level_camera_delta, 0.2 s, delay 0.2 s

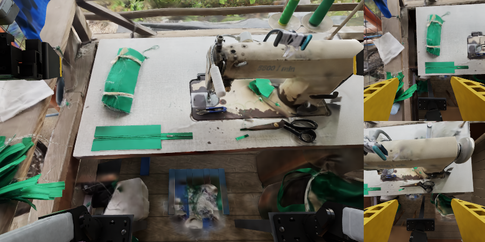R 383 262 252, -2 89 46, 100 2 1, 93. L -289 258 243, -2 88 47, 100 0 4, 93. Camera 566, 0 88 47, 100 0 0

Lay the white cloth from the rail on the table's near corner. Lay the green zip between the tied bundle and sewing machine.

R480514491498492499493 L486527517491498508495
